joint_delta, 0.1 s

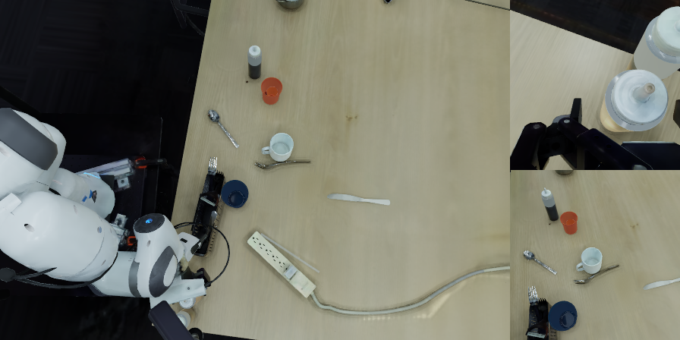R joints -17 14 -19 -150 -123 160 -20, 323 -281 111, 15 -56 -82, -97 -26 0, 87. Camera 513 -163 1166, 0 24 -97, 100 1 0

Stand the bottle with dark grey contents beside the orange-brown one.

R527421494444592483412501
